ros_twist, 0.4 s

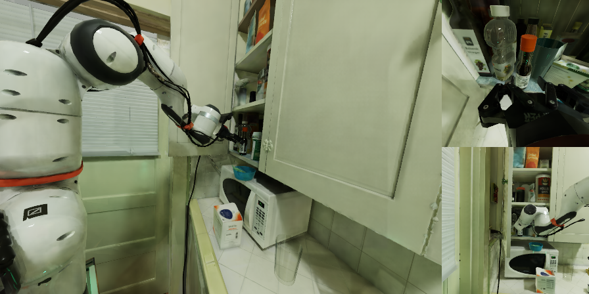R 729 92 442, 86 -28 -43, -30 -95 0, 66. Camera 54 -409 515, 71 69 -13, 70 -71 7

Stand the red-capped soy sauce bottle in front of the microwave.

twist: {linear: {x: 0.036, y: -0.011, z: -0.017}, angular: {x: 0.00, y: 0.00, z: 0.00}}
gripper: {position: 0.066}
